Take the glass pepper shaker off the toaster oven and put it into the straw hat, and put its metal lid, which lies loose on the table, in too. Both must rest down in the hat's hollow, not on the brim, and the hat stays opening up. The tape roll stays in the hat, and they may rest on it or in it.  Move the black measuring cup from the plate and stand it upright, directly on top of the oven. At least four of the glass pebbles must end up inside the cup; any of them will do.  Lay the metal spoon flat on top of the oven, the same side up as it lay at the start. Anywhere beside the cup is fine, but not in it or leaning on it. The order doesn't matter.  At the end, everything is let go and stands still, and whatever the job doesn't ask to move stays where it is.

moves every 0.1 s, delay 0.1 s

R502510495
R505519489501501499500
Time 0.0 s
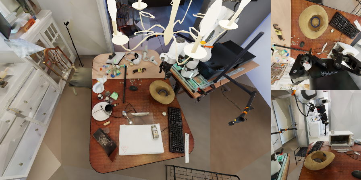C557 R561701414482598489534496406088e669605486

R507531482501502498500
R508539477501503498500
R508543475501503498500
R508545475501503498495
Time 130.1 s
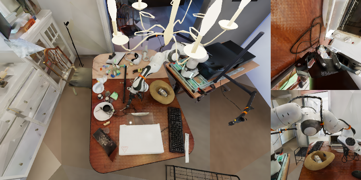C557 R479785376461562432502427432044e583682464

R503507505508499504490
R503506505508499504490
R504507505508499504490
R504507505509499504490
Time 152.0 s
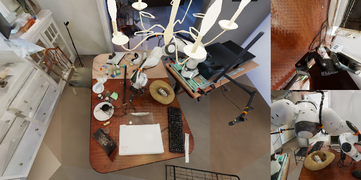C557 R485787393457560433492423436044e581679482

R499500498
R499500498
R499500498
R499500498
R499500498
R499500498
R499500498
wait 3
R498504499499501500490
R497507499498502499490
R492507499497503499490
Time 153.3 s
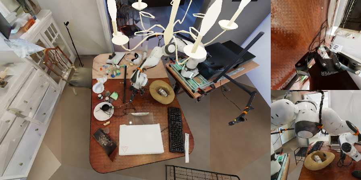C557 R486787392457560432491423437044e581679482

R487508499497503500490
R482507500498504500490
R480506499498504500490
R484506499
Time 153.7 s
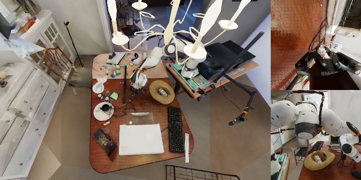C557 R484788392456558432489421440044e580681482

R488506498
R492504499499500501490
R494501500498500502490
R494501501497500503490
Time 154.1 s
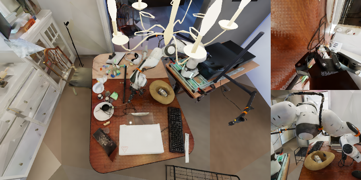C557 R482787392455557431488420441044e580682481

R494500502496501504490
R493500502495501505490
R493500502494501506490
R492500503494501506490
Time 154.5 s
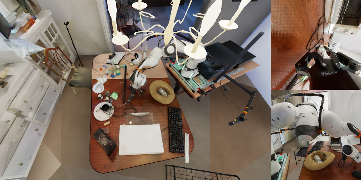C557 R481786391454554429490418444044e580683483

R491499503494501506490
R490499502494501506490
R490498501494501507490
R490498501493501507490
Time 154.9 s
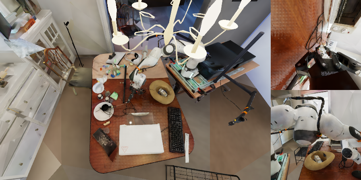C557 R480785391451547426494414449044e580686487

R490499501493501507490
R489499502493501506490e500510504
R489499502494501506490e500508502
R489500502495501507490
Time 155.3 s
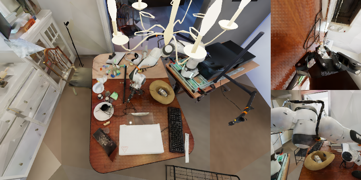C557 R478784391449539423499410456044e580688489

R489500502495501507490
R488500502496501507490
R487501503496501507490
R486501504497501508490
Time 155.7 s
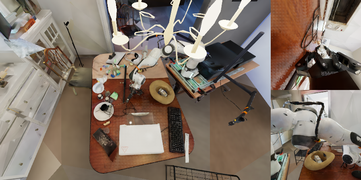C557 R476782390447531421504408461044e580690490

R486501504498501508490e500507493
R487502504499501507490e500505491
R488503503500501506490
R488502501500500506490
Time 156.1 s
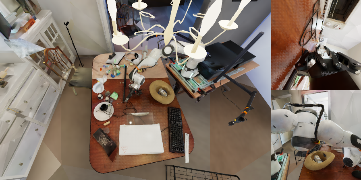C557 R473781391445525420509407465044e581692490

R489501499501500506490
R491503500501500505490
R494506500502500504490
R496507500502500503490
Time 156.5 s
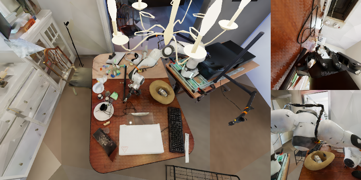C557 R471779391444522420512407466044e581692488

R496508501
R497507501
R497507501
R498508501
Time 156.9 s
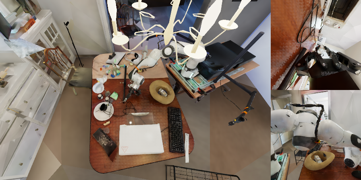C557 R471779391444522420513407465044e580692488

R499508501
R499508501
R500508501
R501508502
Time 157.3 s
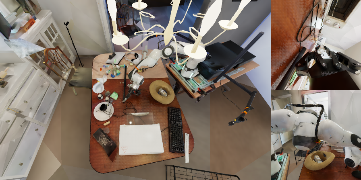C557 R470779390444522420514408465044e580692487

R501508502
R502508502
R502504501
R502500500
R503500501
R504501501
R505501501
R506501502
R507501502e500491502
R508501502e499490502
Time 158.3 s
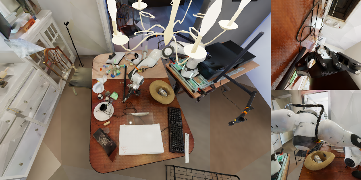C557 R469779391443522421514408465044e580692487

R509501501
R510502500
R510502499
R510502499
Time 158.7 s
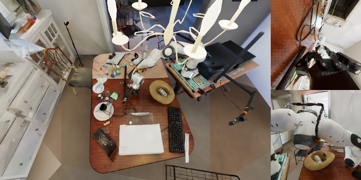C557 R469779391442521421514407465044e580692487

R510502500
R510502500
R510502500
R510502500
R510502500
R510502500
R510502500
R510502500
R510502500
R506500500501499499490
R503499500502500499490
R501499500
R501497500503500498490
R502496500504500497490
R503495500505501497490
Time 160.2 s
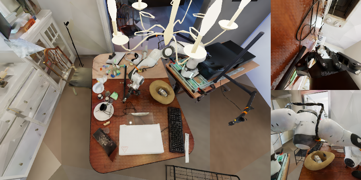C557 R469779391442522421514408464044e580691486

R504494501506501496490
R505493501506501496490e499478497
R506491502505500497490
R507490502504500497490
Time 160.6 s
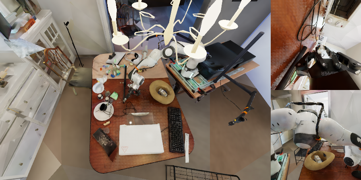C557 R469780391441524423513409462044e580691485

R508490503504499497490
R510491503503499497490
R511492503503499497490
R512492502503499497490
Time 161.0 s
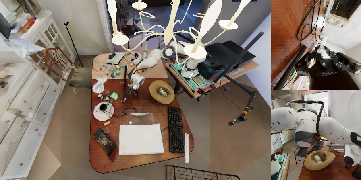C557 R468779391441525423513409460044e580690484

R511492502502499497490
R510491503502499497490
R510491503502499497490
R509491503502499497490
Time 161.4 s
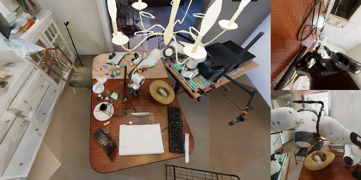C557 R469779391441525423513409460044e580689485

R509491503502499497490
R510494501501499497490
R510498498
R508502496
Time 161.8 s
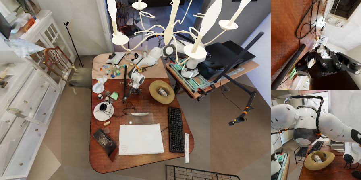C557 R469776393441528424512410458044e580686486

R505504496
R501503497
R498502499
R496500500
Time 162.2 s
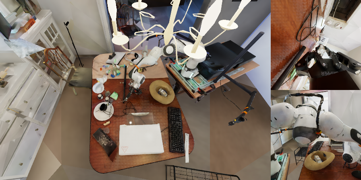C557 R472777392443529423511410458044e580684486

R496500500
R496500500
R496500500
R496500500
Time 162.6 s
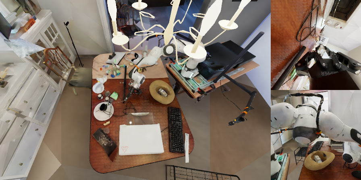C557 R472777392443529423510410458044e580684487

R497500499
R498501499
R498501498
R499502498
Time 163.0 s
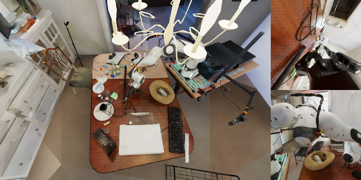C557 R471777392442529423510410458044e580685486

R499501498
R500500497
R500499497
R500499498
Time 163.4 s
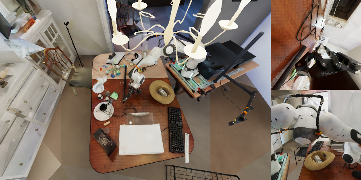C557 R471777392442528424510409459044e580685486

hold
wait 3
R501501499503500500490
R502502498505501499490
R504504497508502498490
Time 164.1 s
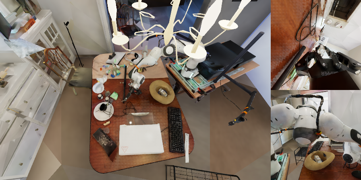C557 R471777391442528424510410459044e580685486

R504505496510503497490
R505504496511503497490
R505503497511503497490
R506501498512503496490
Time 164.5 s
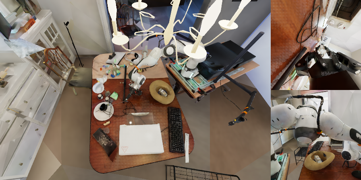C557 R472779390441534427507412453044e580685483

R506500499512503496490
R506499500513503496490
R506499500513502497490
R506499501513502497490
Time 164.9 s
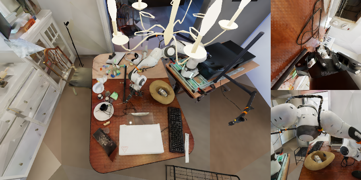C557 R473780388440543432502416446044e581684479

R505500501513502497490
R505500502513502496490
R504499502513501496490
R503498501513501496490
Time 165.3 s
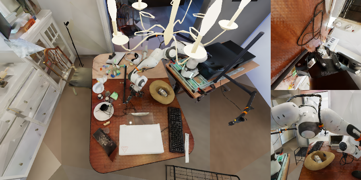C557 R475781387440550438498422438044e581682473

R502498502513502496490
R502499502513502496490
R501500501512502496490
R500500501511503497490
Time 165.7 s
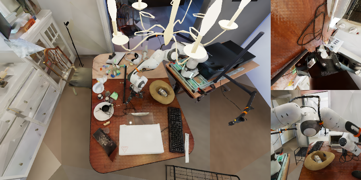C557 R475781385441558444496429430044e583683466

R498502502510503497490
R496507503509503498490
R494509503509503498490
R491512505506503499490
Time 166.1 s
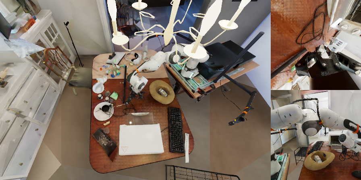C557 R475780384442564449494435424044e584685460

R488515507504503500490
R486517510502503500490
R485518512501503500490
R486516513501503499490
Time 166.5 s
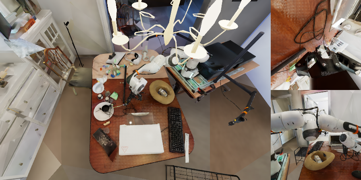C557 R472782383440564451496437422044e586693457

R488513511501503499490e499496502
R491509508e500478494
R494504502e501476491
R496500502503499498490e501478491
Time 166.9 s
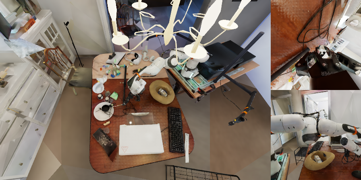C557 R467787385437561452496435424044e587697455

R497500505503500497490
R499500508502500497490
R500501510
R502501510
